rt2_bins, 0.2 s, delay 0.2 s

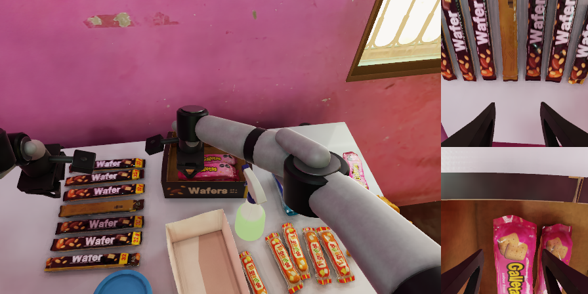R 539 76 75, 1 9 -100, 100 -6 0, 56. L 456 372 164, 9 0 -100, -100 4 -9, 43. Camera 11 62 778, 64 -8 -77, -13 -99 0

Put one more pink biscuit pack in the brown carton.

0 134 112 136 125 122 152 98 128 128 128 128 128 128 133
